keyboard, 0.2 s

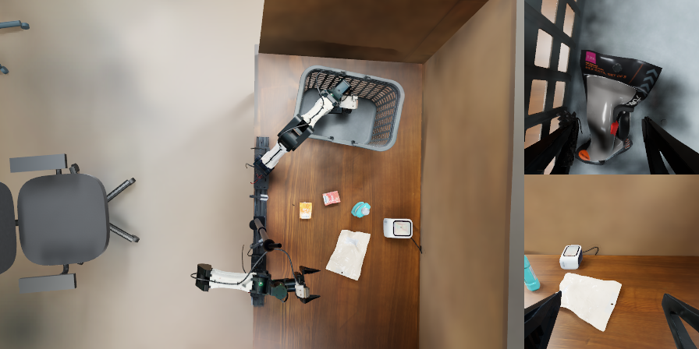R 291 1824 -442, 100 6 4, 4 3 -100, 104. L 417 1949 364, 41 91 6, -5 9 -99, 66. Camera 2009, 3 100 2, 100 -3 0

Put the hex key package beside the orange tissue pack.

L> f5 x1
